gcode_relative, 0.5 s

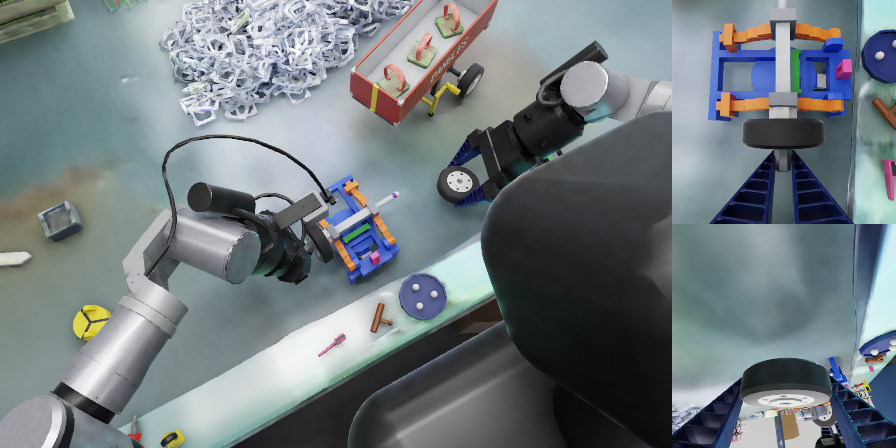R 339 -233 53, 9 59 -80, -91 37 17, 76. L 353 68 82, 3 -50 -86, -100 -9 1, 17. Camera 92 151 918, 31 -17 -94, -48 -88 0

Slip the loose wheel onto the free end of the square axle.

T1 G91 G1 X5.7 Y15.2 Z6.5 A7.2 B10.3 C-15.0 S34.5
T2 G91 G1 X0.0 Y0.0 Z0.0 A0.0 B0.0 C0.0 S0.0
